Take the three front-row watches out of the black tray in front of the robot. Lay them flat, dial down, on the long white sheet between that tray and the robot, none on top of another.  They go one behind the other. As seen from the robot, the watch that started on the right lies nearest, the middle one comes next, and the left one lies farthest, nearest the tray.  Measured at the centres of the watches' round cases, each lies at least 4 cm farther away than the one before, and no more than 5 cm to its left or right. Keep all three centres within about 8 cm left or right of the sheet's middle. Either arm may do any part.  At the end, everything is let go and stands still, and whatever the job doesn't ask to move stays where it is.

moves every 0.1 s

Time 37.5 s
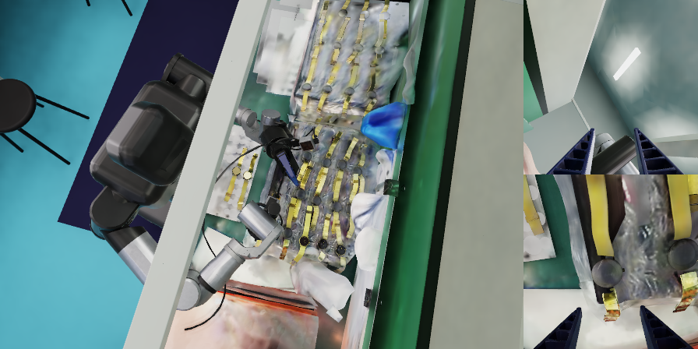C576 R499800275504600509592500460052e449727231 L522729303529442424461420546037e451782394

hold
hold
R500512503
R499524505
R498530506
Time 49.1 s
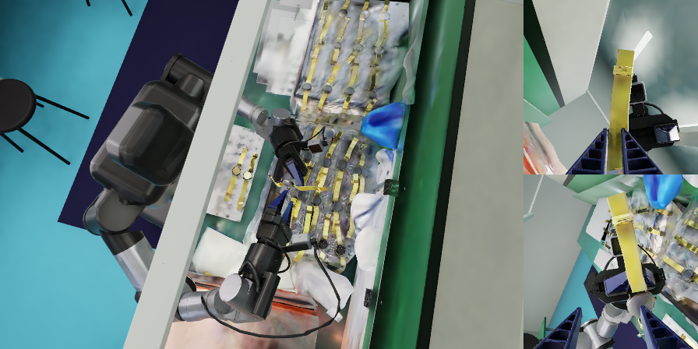C576 R517722292543527586535583457052e436736223 L526733298521449416451420536014e463780399

R493495481 L482540495517507485490
R494496485 L479543497517507484490
R495497488 L476545498517507484490
R498498492 L473547500518508484490
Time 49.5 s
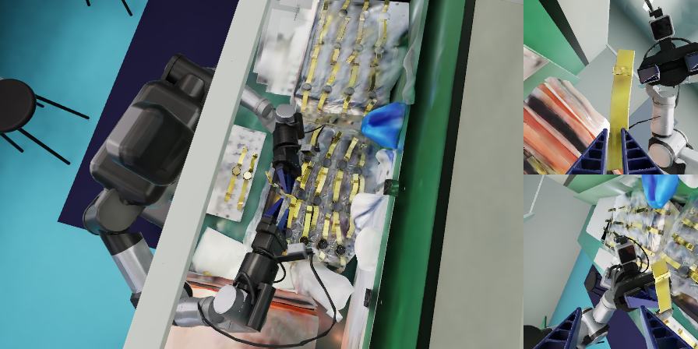C576 R515721287543527586535583457052e434735221 L516751297502469405435427522014e466775406

R500499496 L471548502518508484490
L469549505517507484490
L466550507517508484490
L464549511518508484490e489493514
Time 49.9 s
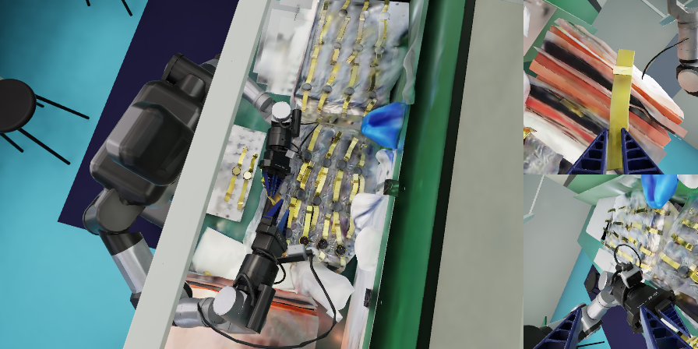C576 R515721286543527586534583457052e434735221 L503772299487496401420441513014e466771414

L463549513518508484490e485493514
L462546516516507484490
L460547519517508484490
L459546522517508484490
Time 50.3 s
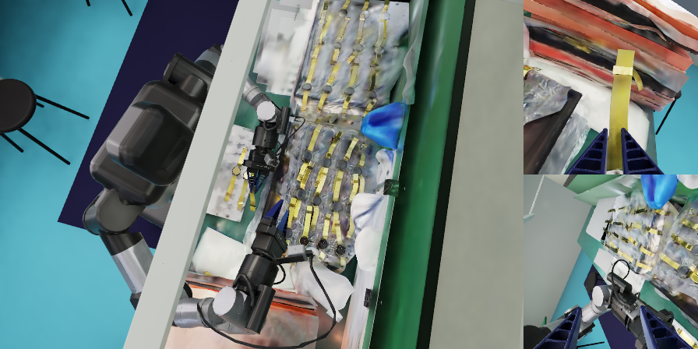C576 R515721286543527586534583457052e434735221 L490790306480522405410457509014e461767420

L460544524517508484490e480485518
L460542525517507485490e479484517
L460540526517507485490
L461538527517508484490
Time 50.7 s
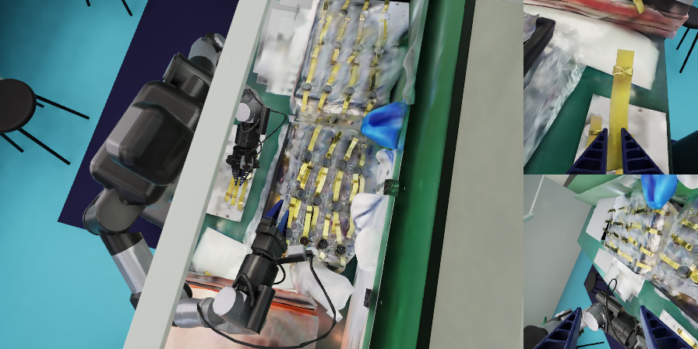C576 R515721286543527586534583457052e434735221 L473811318480554418402481511014e452759428

L463535526516508485490
L466532525514507487490
L468530524513506489490e478489505
L473527521509504493490e484488506
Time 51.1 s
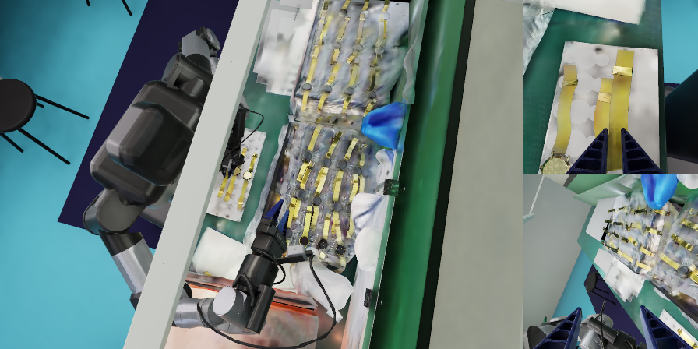C576 R515721286543527586534583457052e434735221 L461825328486573433402498518014e443755431

L476524517505503496490
L484524515503501499490
L488521510e506494505
L495513506e510496504
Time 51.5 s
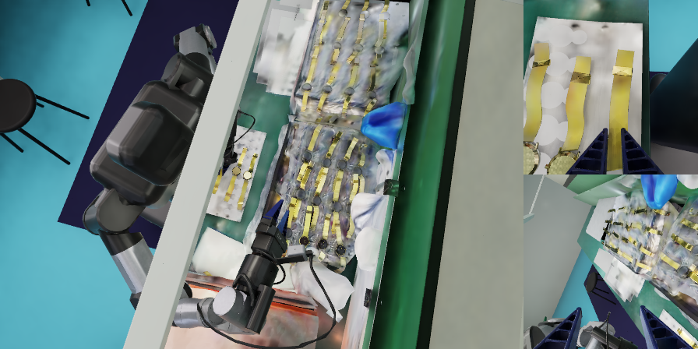C576 R515721286543527586534583457052e434735221 L455833333487575435402500520014e441752433

L498505503
hold
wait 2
L501509500
L501517500500499500490
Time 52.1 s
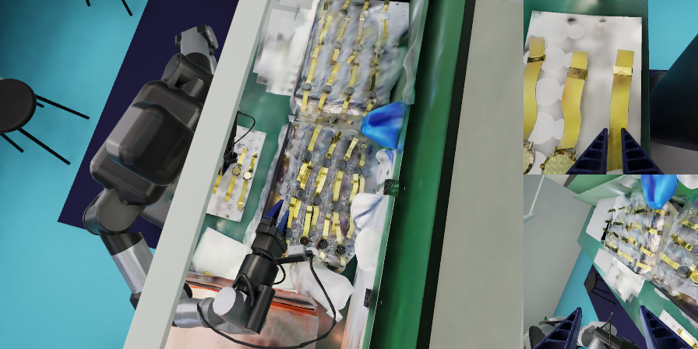C576 R515721286543527586534583457052e434735221 L455835334487575436402500520014e442752433

L500520500
L500519499500498500490e511506498
L500515499e514504499
L499513501
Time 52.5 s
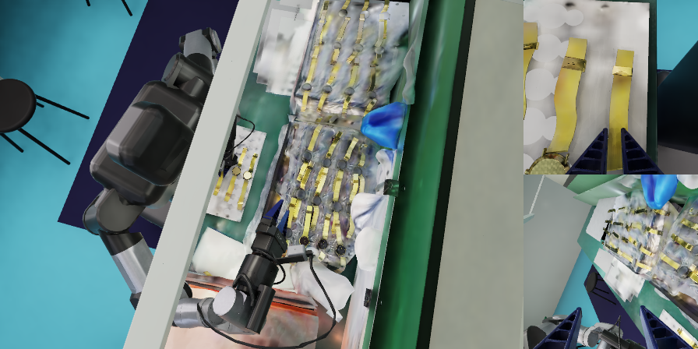C576 R515721286543527586534583457052e434735221 L455843333488575435402500518014e445755431

L500509501
L500506500
L499502499500500500514
L500501500500500500513e506500501
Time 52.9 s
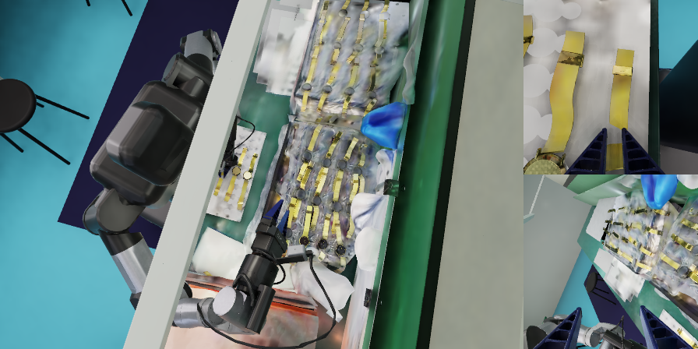C576 R515721286543527586534583457052e434735221 L455845333488575435402500518016e445755431

L500500500500500500511e507499501
hold
hold
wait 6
L503486504
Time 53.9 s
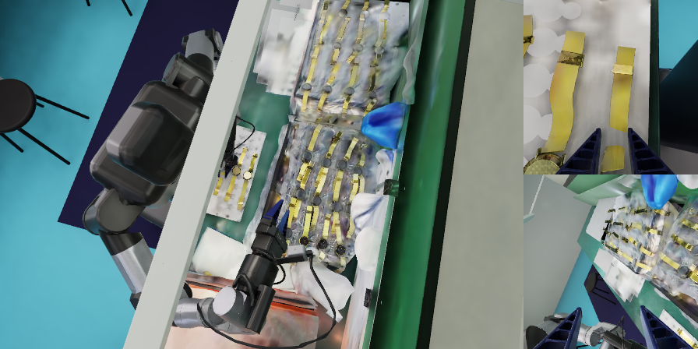C576 R515721286543527586534583457052e434735221 L455844334488575435402500518026e448754432

L506471507
L510468512500501500527
L514472516500501500527
L517479518500500500516
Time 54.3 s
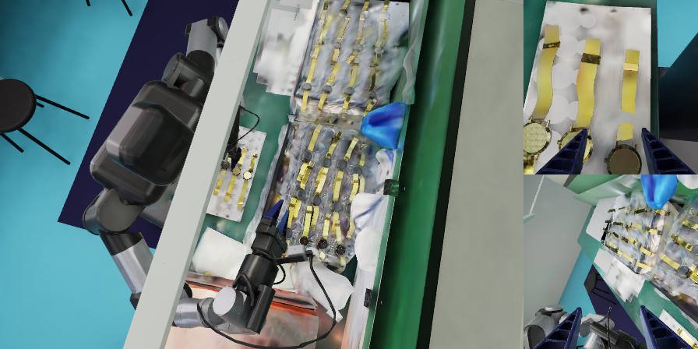C576 R515721286543527586534583457052e434735221 L460832339488575436402500519052e453744437

L516483517
L512489514
L508493510
L504497505
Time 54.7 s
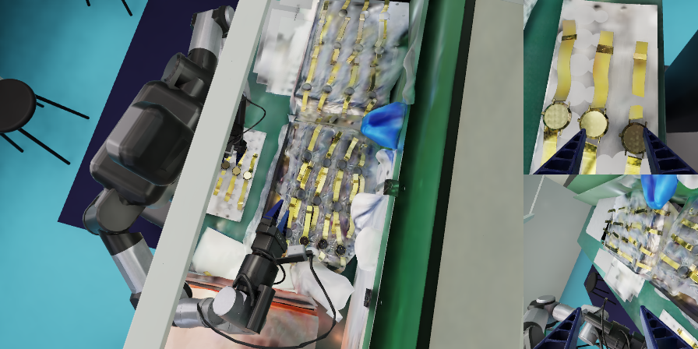C576 R515721286543527586534583457052e434735221 L465828344488575435402500518053e460735440

L501499502
hold
hold
hold
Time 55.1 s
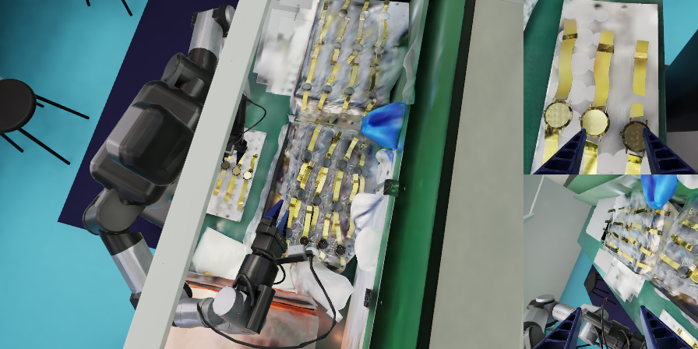C576 R515721286543527586534583457052e434735221 L465828344488575436402500518053e461734440

hold
hold
hold
hold
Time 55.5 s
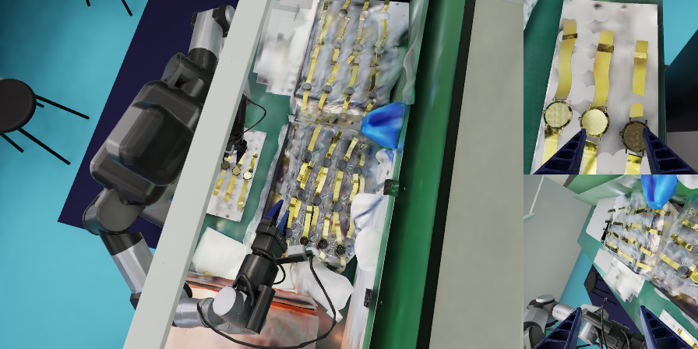C576 R515721286543527586534583457052e434735221 L465828344488575436402500518053e460734440

hold
hold
hold
hold
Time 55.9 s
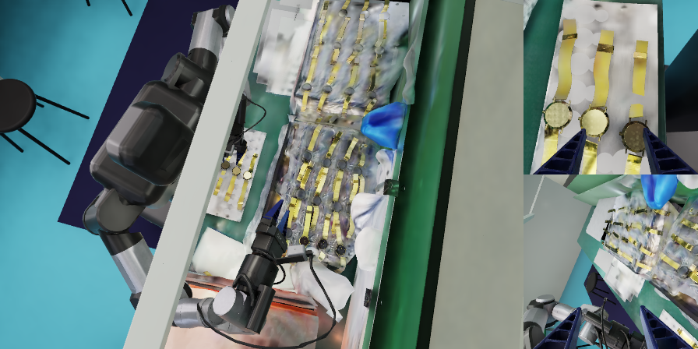C576 R515721286543527586534583457052e434735221 L465828344488575436402500518053e460734440

done
